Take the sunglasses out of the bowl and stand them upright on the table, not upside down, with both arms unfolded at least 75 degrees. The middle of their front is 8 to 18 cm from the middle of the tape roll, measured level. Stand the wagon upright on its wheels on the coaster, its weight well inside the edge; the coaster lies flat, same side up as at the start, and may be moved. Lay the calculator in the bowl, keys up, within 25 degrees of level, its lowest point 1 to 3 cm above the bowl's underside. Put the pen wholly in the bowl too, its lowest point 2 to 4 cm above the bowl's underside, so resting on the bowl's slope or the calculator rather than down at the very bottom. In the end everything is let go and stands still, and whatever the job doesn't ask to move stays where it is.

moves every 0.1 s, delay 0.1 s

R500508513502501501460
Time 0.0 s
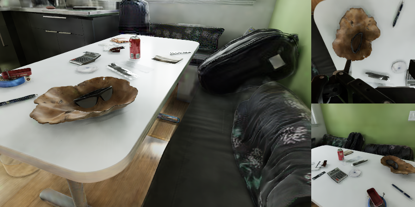C530 R412462362513599511416505554088e330406260

R500517525503502502460
R499525537504503503460
R497530543505503504460
R497532545505504504460
R497531545506504504460
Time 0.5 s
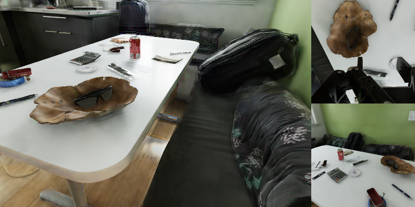C530 R413468371512598514417502556053e334404264

R497530544506504504460
R497529544506504504461
R497528544506504504470
R496529544506504504479
R496529544506504505488
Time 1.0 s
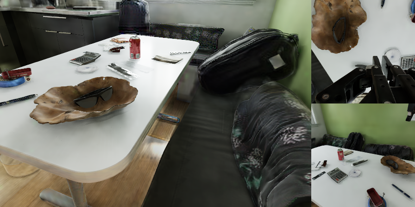C530 R413478385510597520419496558011e340400273

R497529544506504505500
R497528544505504505500
R498527545505504504500
R498526547506505504500
R498526548506505505500
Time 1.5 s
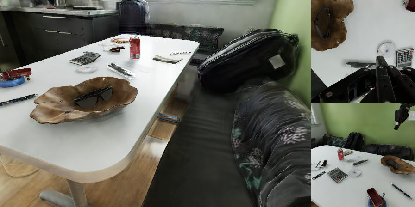C530 R412490402507596527421488561000e349398285

R499526548506504505500
R499526548506504505500
R500527549505504505500
R499527549505504505500
R499527549506504505500
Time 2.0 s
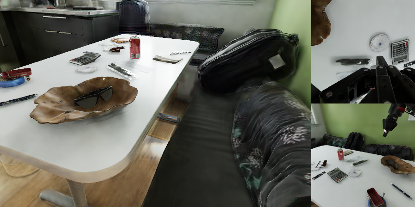C530 R412500417504594533424481563000e357399297

R500528549506504505500
R500528548506504504500
R500528548506504504500
R500528549506505504500
R500528549506505505500
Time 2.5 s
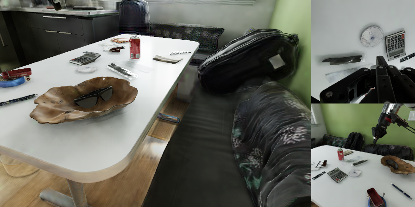C530 R412510431502592539427475564000e364402310

R500529549506505505500
R500529549506504505500
R501529549506504505500
R501529549506504504500
R501529549506504504500
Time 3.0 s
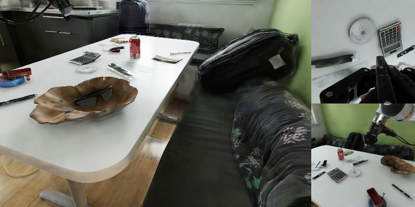C530 R412522447500589545432467565000e372410325

R501530549506504504500
R501530549506504504500
R501530549506504504500
R501530549506504505500
R501531550506504505500
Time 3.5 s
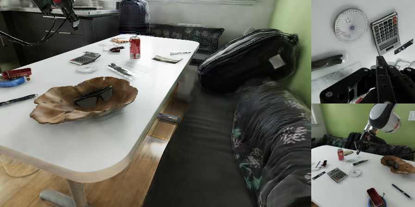C530 R412533462499586551435461565000e379420337

R502531550507504505500
R502531550507505504500
R502532549507505504500
R502532549507505504500
R502532549507505504500
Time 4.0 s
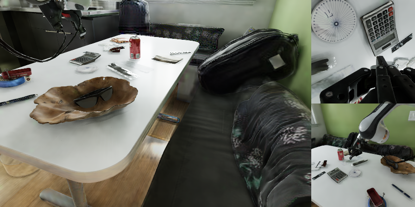C530 R412544477498583556439454565000e383434348

R502532549507505504500
R503533549507505504500
R503533549507505504500
R503524537505504503500
R503523535505504503500
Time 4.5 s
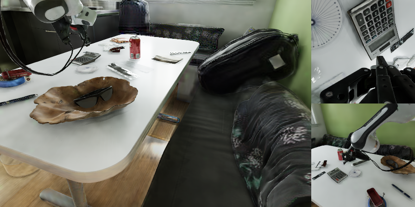C530 R412556491497579561443448564000e385451357

R503520532505503503500
R503519530505503503500
R503515523504503502500
R502515519503502502500
R501514517502502502500
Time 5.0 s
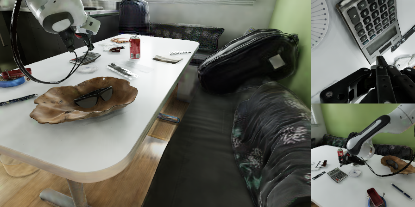C530 R412562499497576565446444563000e385464361

R501512515502502502500
R500512513502502502500
R500511511
R500511511
R500510510
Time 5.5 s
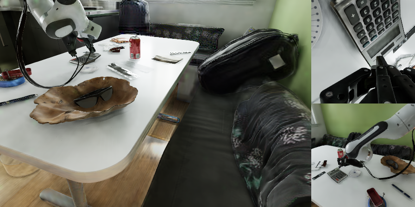C530 R413566503497574567448442562000e384472363

R499510510501501502500
R499509507
R499507505
R499504504
R499502503
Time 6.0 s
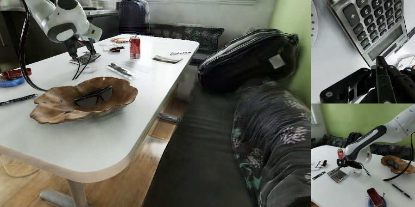C530 R413569505498573569449440562000e383477363

R499501502
R499502501
R499502500
R500502500
hold
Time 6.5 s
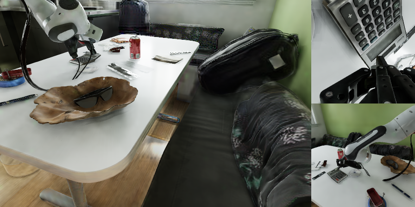C530 R413569506497573568450440562000e383479363

hold
hold
hold
hold
hold
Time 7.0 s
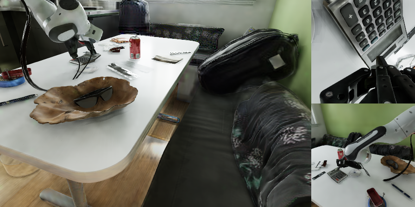C530 R413569506497573568450440562000e382479363

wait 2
R498501497
R497502495
R496502494
R495503491
R494504490
R495502490
R496502489
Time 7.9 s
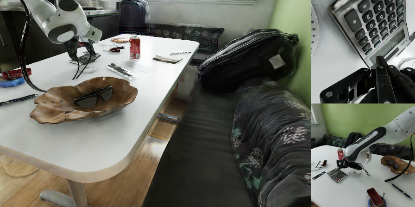C530 R412571505497574568450440563000e382479363

R496501489
R498501490
R498500491
R499499492
R499500492
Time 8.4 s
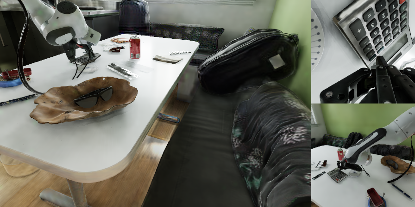C530 R411573504497574568451440563000e383479363

R499501492
R499502492
R499502492
R499503493
R499503493
R499504493
R499504493
R499505493
R499505493
R499505493
R499505493
R499505493
R499505493
R499505493
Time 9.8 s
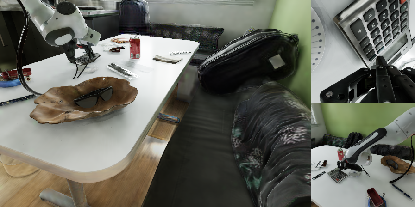C530 R411573504497573569450440562000e383479363

R499505493
R500505494
R500505494
R500505494
R498505493
R497505492498500500500
R495505490497502501500
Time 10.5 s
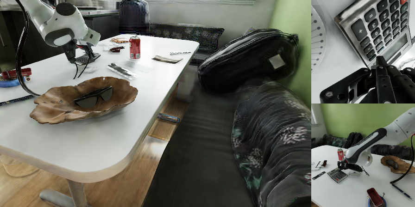C530 R411573504497572569449439561000e384479363

R493506488497503502500
R490506486497505503500
R488506485497507503500
R485506483496508504500
R482506482496509505500
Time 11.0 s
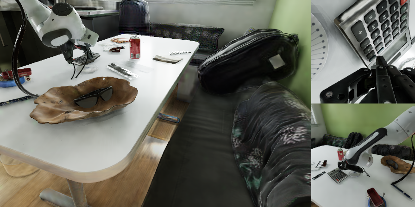C530 R410573502500572570452439563000e383476363

R481506480495510505500
R480506479495511505500
R479506477495512505500
R479506476495512505500
R478506474495513506500
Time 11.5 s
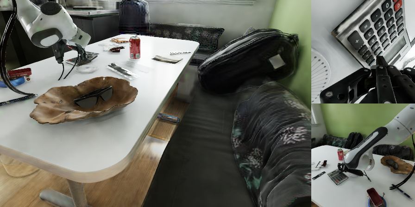C530 R404573499504573569461438568000e379471364

R477506473495514506500
R476506472495515507500
R476506472495515507500
R475506472495515507500
R476506472495515506500
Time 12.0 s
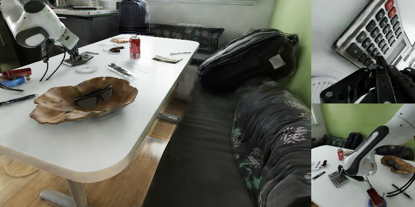C530 R397573493511574566476437574000e371465365

R475506472496515506500
R474506472496515507500
R474506472496515507500
R474506472496515507500
R473506472496515507500
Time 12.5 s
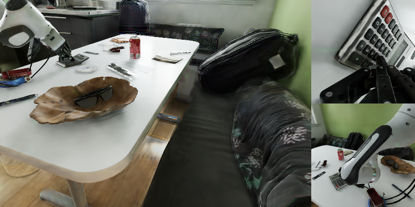C530 R390574486518576563492438578000e359461366

R472506473496514508500
R471506474496514508500
R470506474496514509500
R472506477496512508500
R473505480496510508500
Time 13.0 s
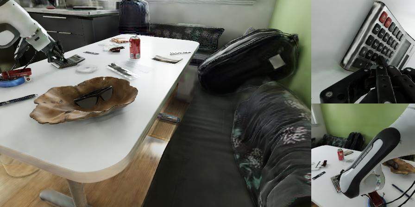C530 R384574480525578558507439579000e345458365

R477505484496508507500
R480505488497506507500
R483505491498504506500e485496495
R485505494498503506500
R486501495498502506500
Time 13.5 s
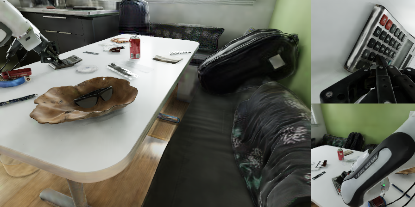C530 R380574476527579555515440579000e335457363

R486498496498502505500
R486491496498502505500
R486483497499502505500
R486473498499501505500
R486463500500501505500
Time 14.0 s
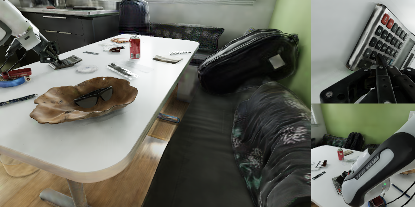C530 R380574474527580553516442580000e333456362

R485465502501501505500
R484472503501501505500
R484481502501501505500
R485486502501501505500
R486488503501501504500
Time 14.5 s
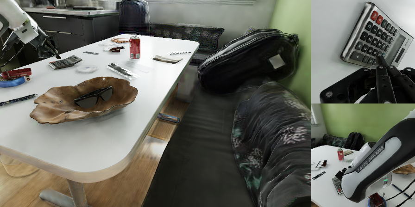C530 R380568474527581553516442580000e331452360

R485488505501500504500
R486488505501500504500
R490490504501500503500
R496494501
hold
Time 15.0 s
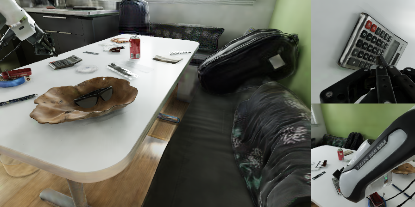C530 R377565475524581553518442580000e330450359

R502502499
R502503500
R501503501
R501502502
R501501502
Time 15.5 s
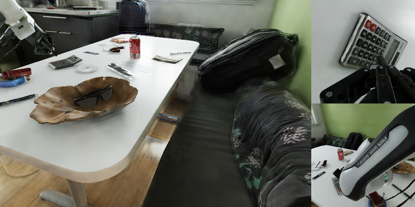C530 R377564474524581553519442579000e330449358

R501501502
R501501502
R501501502
R501501502
R501501502
R500501502
R500501502
R500501502
R500500503
R500500503
R500500502
hold
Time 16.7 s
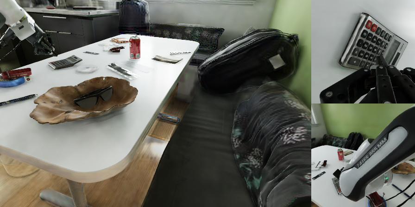C530 R377565474524581553519442580000e330450358

hold
hold
hold
R510497490498497499529
R519496479495494499529
R527494468493492499526
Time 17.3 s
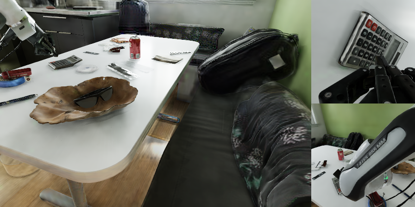C530 R378565474524581553517443580007e331449358

R530489460492491500517
R528485455492490501509
R524483453492489501500
R522483451491489501500
R521484450491489501500
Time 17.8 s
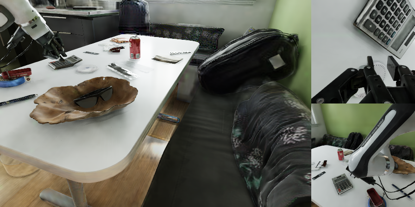C530 R390565465522584549508448585029e343442358

R519487448490488501500
R517490448490488502500
R518491448490487502500
R518491448489487502500
R519491448489487501500
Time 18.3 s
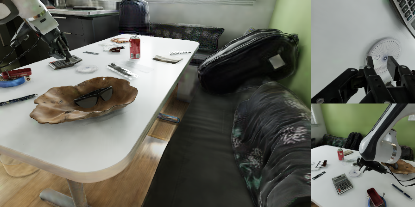C530 R404562451518588543495457590029e353432353

R519491448489487501500
R519492448489488501500
R520492447489488502500
R521492447489488502500e517474474
R521492447490488502500e518475474
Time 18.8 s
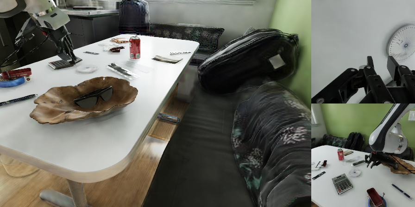C530 R413560438515592537483466592029e359426348

R522492447490488502500
R521493447490488501500
R520493448490488501500
R519494449489488501500
R519494449489489502500
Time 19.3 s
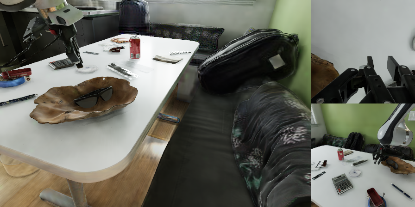C530 R427558423512595529468476592029e365420342

R520494449489489502500
R520495449490489502500
R520495448490489501500
R520496448490489501500
R520496449490489501500
